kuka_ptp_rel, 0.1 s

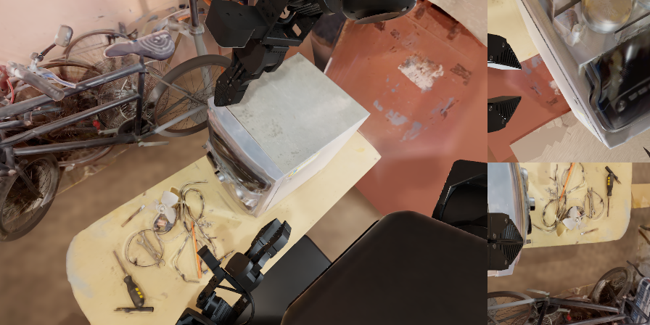R joints 41 -124 -64 -119 -75 51 38, 463 -118 406, 26 42 -87, 97 -14 22, 0. L joints 11 47 -44 -126 72 16 -19, 197 -90 179, 16 -98 -6, -51 -14 85, 36. Camera 172 54 816, 33 -26 -91, -62 -78 0

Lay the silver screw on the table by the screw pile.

L: PTP_REL {A1 -0.19, A2 0.22, A3 0.90, A4 -2.62, A5 -3.44, A6 3.66, A7 4.59}
L: GRIP(41.1)
